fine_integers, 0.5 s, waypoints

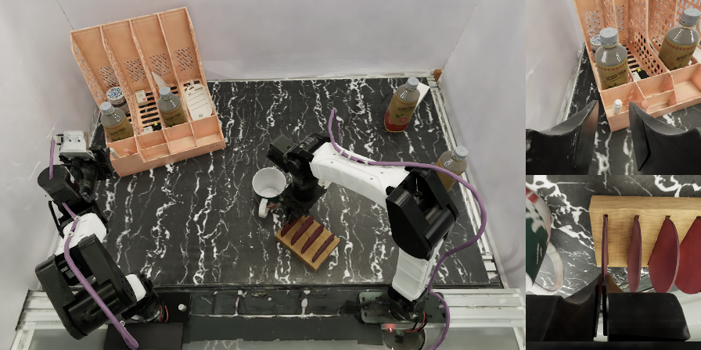R 204 -49 85, -1 0 -100, -67 -74 1, 3. L 348 435 189, 100 3 -7, 3 -100 -6, 34. Camera -178 -3 938, 51 3 -86, 0 -100 -3
20432,-4876,8503,29288,-11330,-176,258,34773,43496,18947,-22515,354,-20976,3440

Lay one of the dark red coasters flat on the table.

20075,-5306,17236,29388,-11397,-119,0,34774,43496,18941,-22536,336,-20972,3432
